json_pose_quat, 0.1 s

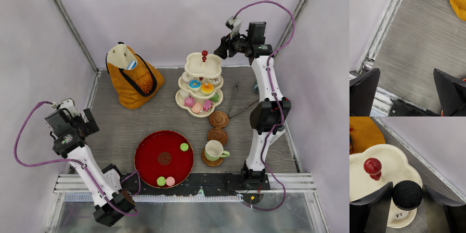R 548 -188 332, 65 69 -33, 73 -68 1, 45. L 178 418 248, 69 33 -65, 43 -90 -1, 86. Camera -185 -6 963, 50 4 -86, 1 -100 -4
{"right": {"position": [0.548, -0.188, 0.332], "rotation": [0.228, -0.746, -0.326, -0.534], "gripper": 0.045}, "left": {"position": [0.178, 0.418, 0.248], "rotation": [0.094, -0.886, -0.197, -0.410], "gripper": 0.086}}

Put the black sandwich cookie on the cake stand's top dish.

{"right": {"position": [0.547, -0.185, 0.336], "rotation": [0.236, -0.740, -0.331, -0.537], "gripper": 0.038}, "left": {"rotation": [0.094, -0.885, -0.197, -0.410]}}
